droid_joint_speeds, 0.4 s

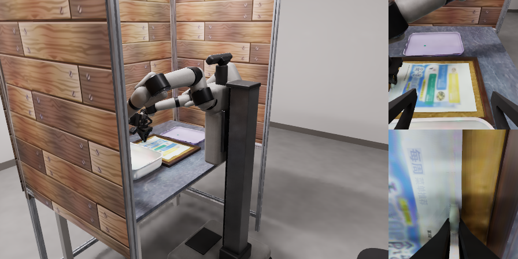R joints -49 -8 -57 -54 -33 45 -75, 573 51 33, 0 0 -100, 100 4 0, 8. L joints -64 91 -84 -102 63 -36 -75, 356 223 259, 0 -95 -32, -100 0 0, 80. Torso joints 579. Base. Camera -770 1193 739, 59 -73 -34, -78 -63 0

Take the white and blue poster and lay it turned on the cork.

[-0.20, 0.33, -0.21, -0.64, 0.24, 0.38, -0.14, 1.00, 0.03, -0.05, 0.00, 0.02, -0.05, 0.00, 0.10, 0.12, 0.000, 0.000, 0.000, 0.000]
